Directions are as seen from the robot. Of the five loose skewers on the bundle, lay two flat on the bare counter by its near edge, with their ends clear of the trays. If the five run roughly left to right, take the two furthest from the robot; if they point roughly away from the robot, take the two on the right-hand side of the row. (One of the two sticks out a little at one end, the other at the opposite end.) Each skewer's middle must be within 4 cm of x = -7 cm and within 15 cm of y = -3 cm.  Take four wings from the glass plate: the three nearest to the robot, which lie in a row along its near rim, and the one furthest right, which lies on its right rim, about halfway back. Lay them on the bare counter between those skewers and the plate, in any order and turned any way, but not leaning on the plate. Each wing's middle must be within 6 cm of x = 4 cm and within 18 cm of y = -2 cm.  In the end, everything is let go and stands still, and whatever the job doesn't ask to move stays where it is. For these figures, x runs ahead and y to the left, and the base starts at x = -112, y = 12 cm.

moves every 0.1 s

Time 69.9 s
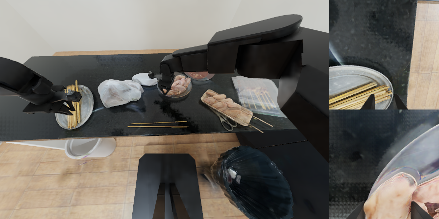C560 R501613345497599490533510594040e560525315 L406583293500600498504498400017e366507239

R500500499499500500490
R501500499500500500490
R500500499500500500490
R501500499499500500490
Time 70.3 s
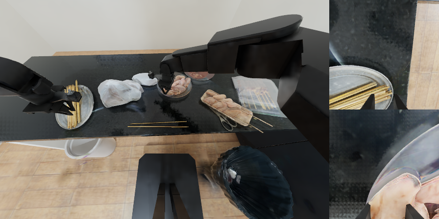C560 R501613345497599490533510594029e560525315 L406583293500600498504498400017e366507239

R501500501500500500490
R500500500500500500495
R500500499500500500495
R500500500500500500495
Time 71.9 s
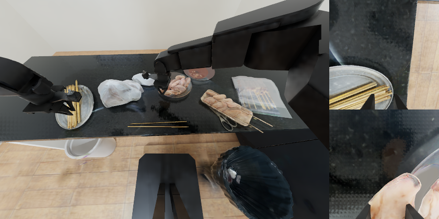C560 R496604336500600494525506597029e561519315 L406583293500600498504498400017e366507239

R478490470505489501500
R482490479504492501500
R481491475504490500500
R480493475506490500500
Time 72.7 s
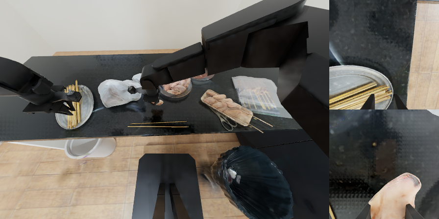C560 R485606320500600505505495600029e553519315 L406583293500600498504498400017e366507239

R491518486503491499500e491519499
R491516484501493500500e495523499
R491513489499497502500
R493506498502497502500
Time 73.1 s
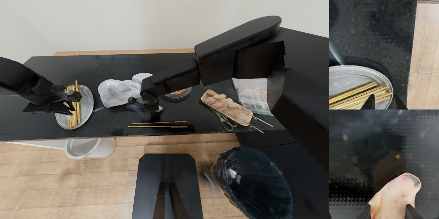C560 R484614315501600506498494600029e551526315 L406583293500600498504498400017e366507239

R494504503503498501500
R496504501e501511499
R496506502e502514499
R494505501
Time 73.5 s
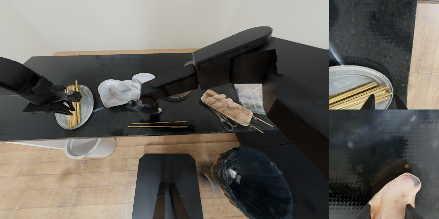C560 R483618314501600507495493600029e550530314 L406583293500600498504498400017e366507239

R497502508502500501500
R497501509
R498500507
R497499504501500501517e502505499
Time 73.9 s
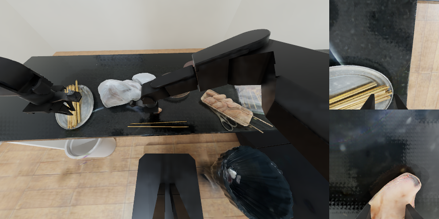C560 R483619315501600508495492600032e550532314 L406583293500600498504498400017e366507239

R497498504501500501517e502504500
R497497504500501501511
R498495507
R498494507
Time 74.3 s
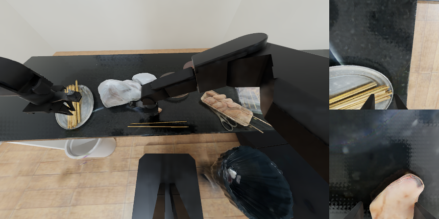C560 R482620314501600508494492600045e551533314 L406583293500600498504498400017e366507239

R498495505
R499497503
R500498503
R500498502
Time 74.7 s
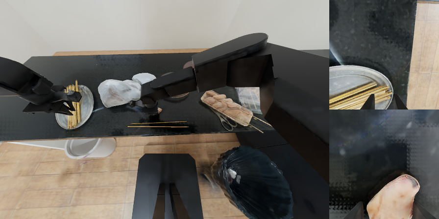C560 R482619315500600508495492600045e551533314 L406583293500600498504498400017e366507239

R500498502
R500498501
R500498501
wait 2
R500482500
R500464500
R506451506500500502500
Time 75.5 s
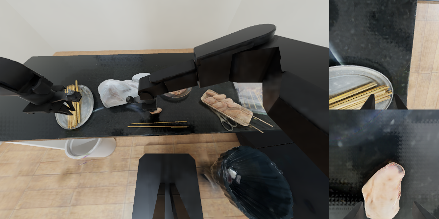C560 R482610317501600509495491599045e552528315 L406583293500600498504498400017e366507239

R516452510500501502500
R528473517499503501507
R529490519499501501507
R531500519498502500500
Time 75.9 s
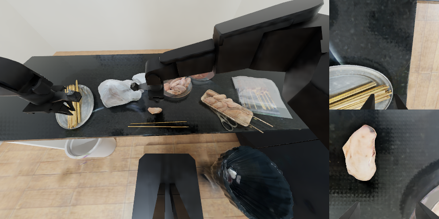C560 R489599324500600510496490599051e561519315 L406583293500600498504498400017e366507239

R520502512
R521501517500504499500e511490499
R525501520e514489498
R536502528500503498500
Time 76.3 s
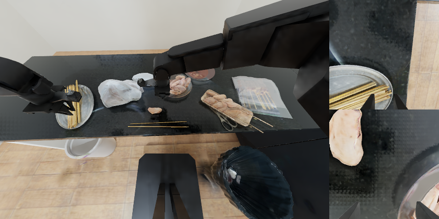C560 R497599330499600508497492600051e567516314 L406583293500600498504498400017e366507239

R528504521500505499500
R526504519500504498500
R526503519499502499500
R535502529500504499500
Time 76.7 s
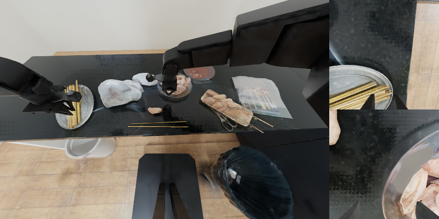C560 R506599337499600507499493600051e572516313 L406583293500600498504498400017e366507239

R528503522501505499500
R526503520501505499500
R526504519
R533503526500504498500
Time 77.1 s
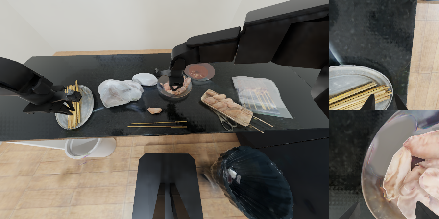C560 R514599345498600507501493600051e577515312 L406583293500600498504498400017e366507239

R529502521501505498500
R522505516501503499500e509505498
R518508511
R517509512499504499500
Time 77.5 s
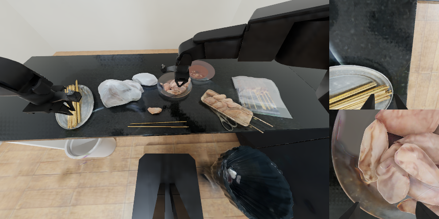C560 R521599351500600508504492600051e579515312 L406583293500600498504498400017e366507239

R516511508499503499500
R513511505
R511510501
R509512500
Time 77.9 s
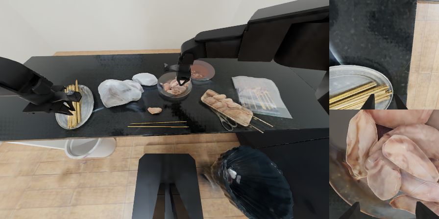C560 R523600354500600509505491599051e579515312 L406583293500600498504498400017e366507239

R506515498
R505517497
R503516496
R502514496
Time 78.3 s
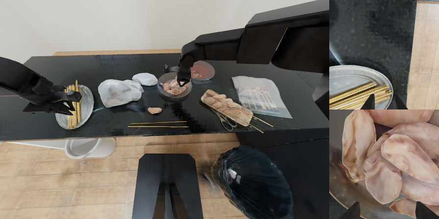C560 R524602354499600509506491599051e579517312 L406583293500600498504498400017e366507239

R502511496
R502509496
R502509496
R502509496
R502509496
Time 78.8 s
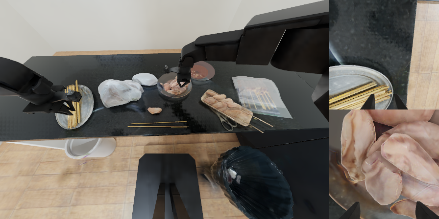C560 R524603354499600508506492599051e579518312 L406583293500600498504498400017e366507239

R502507497
R501503498
R500501500
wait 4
R499503499
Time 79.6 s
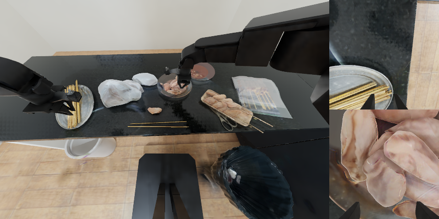C560 R525605354500600508506492599051e579519312 L406583293500600498504498400017e366507239

R499506500
R499508499499499500500
R500508500
R500507501500499499500
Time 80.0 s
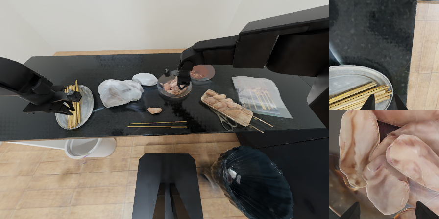C560 R525608354500600507505493600051e578520312 L406583293500600498504498400017e366507239

R500507501500498499500
R499506500
R500506500
R501507500
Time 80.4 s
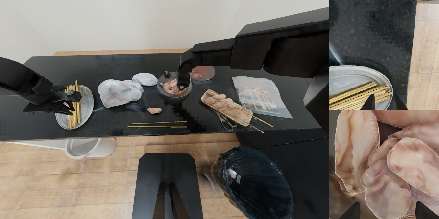C560 R525611354501600508504492600051e577522312 L406583293500600498504498400017e366507239

R500506500
R499505499
R499504500
R500503500
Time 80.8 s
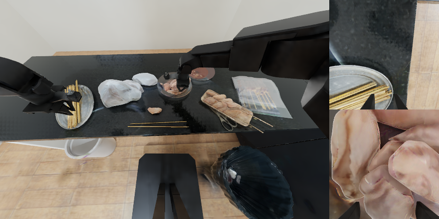C560 R525613354501600507504493600051e576523312 L406583293500600498504498400017e366507239

R500503500
hold
hold
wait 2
R500500500499500500495
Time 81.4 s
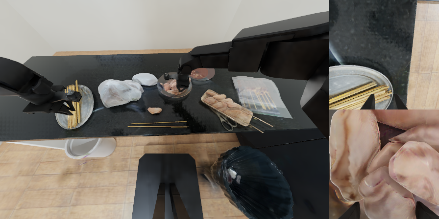C560 R525614354501600507504493600051e576523313 L406583293500600498504498400017e366507239

R500500500499500500495
R500499500500501500490
R500499499500500501490
R499500498499499501490
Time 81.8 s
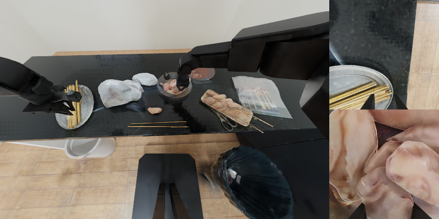C560 R525614355501600507504493600039e576523313 L406583293500600498504498400017e366507239

R501500499499500500490
R501499499500500500490
R500500500500500500490
R500499499500500500495
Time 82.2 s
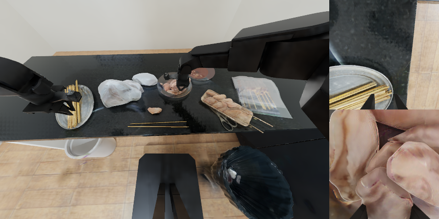C560 R524614354501600507503493600036e576523313 L406583293500600498504498400017e366507239

R501499500500500500495
R500499499500500500495
R501499501500501500505
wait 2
R500495502
R500491504
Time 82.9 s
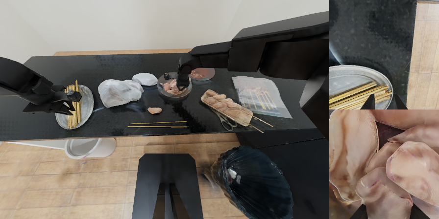C560 R525614354501600507503493600036e576523313 L406583293500600498504498400017e366507239

R500480503
R499472503
R503465495501495500500
R507465485501490498500
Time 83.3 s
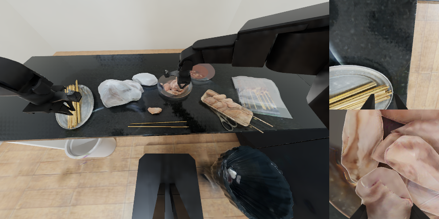C560 R525608353503600506501494600036e577519312 L406583293500600498504498400017e366507239

R511478473499488498500
R511489466498486497500
R512496468498488497500
R513498470499489497500e520500493
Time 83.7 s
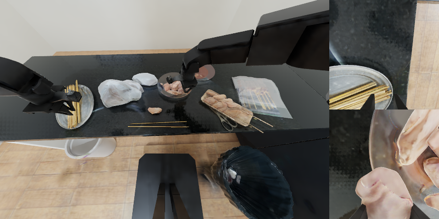C560 R530603340508600504483498598036e585515310 L406583293500600498504498400017e366507239

R515498470499488496500e520502493
R509500471498489498500
R504513479498489498500
R503521486498490498500
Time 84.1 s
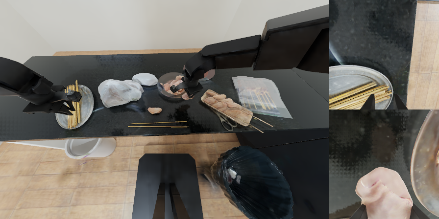C560 R534606332511599504467500595036e589516308 L406583293500600498504498400017e366507239

R503523489498492497500
R503518493498494497500
R498513497499496499500
R497510503
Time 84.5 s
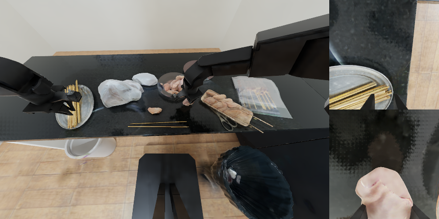C560 R535613328513599503460503592036e588521309 L406583293500600498504498400017e366507239

R499510503
R499509503e498510500
R498508502500499499500
R496507502
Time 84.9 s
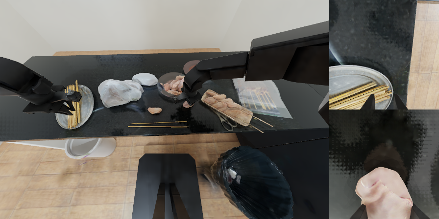C560 R536617328515599501460505591036e588524309 L406583293500600498504498400017e366507239

R495505506
R496503506
R496502503501499500515
R496499503501499500515
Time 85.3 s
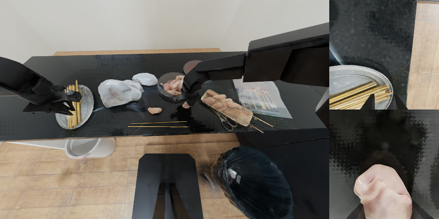C560 R536618328515599502459504591045e587525309 L406583293500600498504498400017e366507239

R496499503501500501510
R496499503
R497499502
R497499502
